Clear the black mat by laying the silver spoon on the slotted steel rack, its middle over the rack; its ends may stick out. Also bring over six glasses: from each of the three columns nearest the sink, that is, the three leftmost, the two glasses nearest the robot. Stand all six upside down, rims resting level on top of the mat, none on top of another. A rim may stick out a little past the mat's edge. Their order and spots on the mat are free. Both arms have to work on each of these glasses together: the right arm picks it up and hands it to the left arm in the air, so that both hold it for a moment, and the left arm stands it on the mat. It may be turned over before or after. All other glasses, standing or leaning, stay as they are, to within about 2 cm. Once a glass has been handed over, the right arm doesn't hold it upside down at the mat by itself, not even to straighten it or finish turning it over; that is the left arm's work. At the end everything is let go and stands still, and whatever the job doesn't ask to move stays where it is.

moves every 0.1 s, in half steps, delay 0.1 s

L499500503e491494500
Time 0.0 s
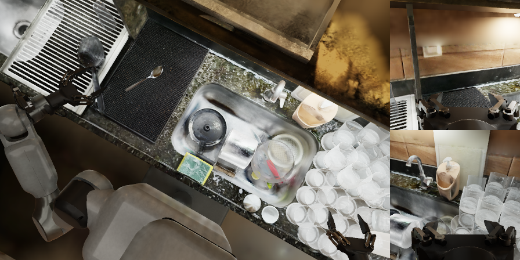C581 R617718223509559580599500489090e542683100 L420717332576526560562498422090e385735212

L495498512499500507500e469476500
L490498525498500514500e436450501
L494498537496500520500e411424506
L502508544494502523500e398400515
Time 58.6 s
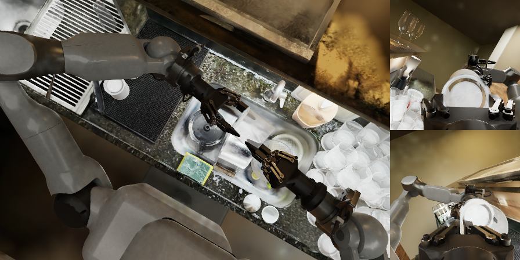C581 R530658271425509565562542566018e585628132 L533664279575491435440450438079e403626307

R499504498500498500507
hold
hold
hold
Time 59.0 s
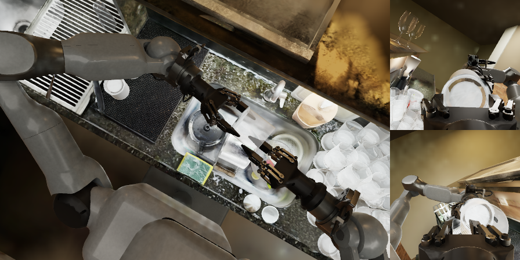C581 R530659271424509565562542567033e585628132 L533664279575491435440450438079e403626307

R519478484 L481482516
R538456468 L462464532
R534466483 L474472529
R517488498 L492490511
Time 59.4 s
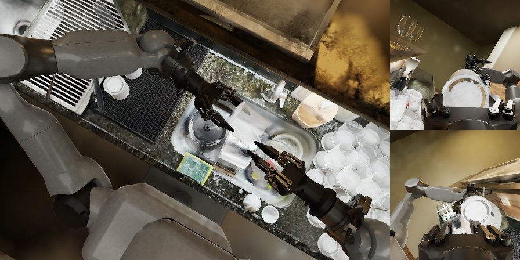C581 R534653267424509565562542567033e582626129 L529659283575491435440450437079e399626305

L500500500
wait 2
L502522504504500507490e507496501
L505586515511496526490e521486501
L501668538522492547490e539474503
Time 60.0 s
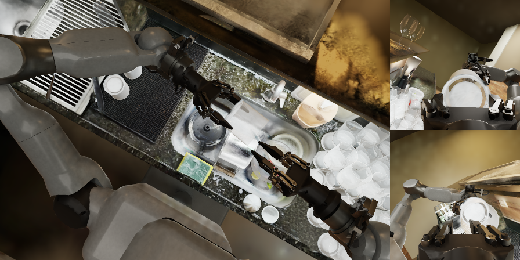C581 R535653267424509565562542567033e580626128 L529667284576499435444448435079e401624305

L476736564533488566490e555464503
L430776596544486583490e566458498
L369782626553488592490e575454494
L313752659560490593490e581452488
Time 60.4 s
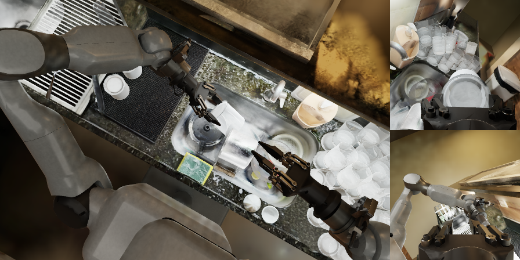C581 R535653267424509565562542567033e580626128 L515721301563560451481450415079e412617304

L377632602536494554490e547472492
L357594612537496551490e544474489
L295596654553500570490e561468483
L266568676556500572490e563468482
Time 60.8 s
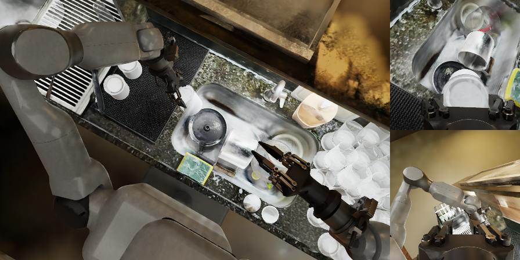C581 R535653267424509565562542567033e580626128 L479749329526594479501478402079e424610302

L319516638543504554490e550476484
L389496587528502533490e530486489
L455496536511500513490e513494496
L488498508
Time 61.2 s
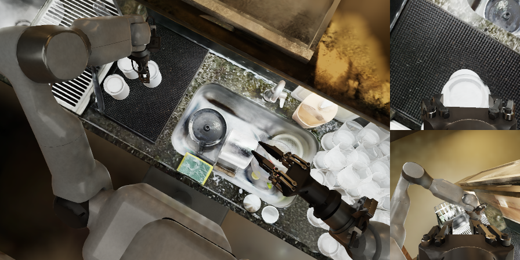C581 R535653267424509565562542567033e580626128 L454751348500600500503500400079e432607300

L497500504
hold
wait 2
R502506499499502498500e497498499
R506522499497502495500e497496499
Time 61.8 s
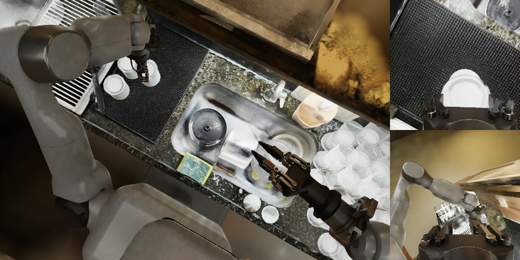C581 R535653267424509565562542567033e580626128 L454751348500600500502500400079e432606300

R510546497494500487500e500496504
R521568496488500481500e504494507
R532590493486502476500e504492507
R541606488484502472500e503492510
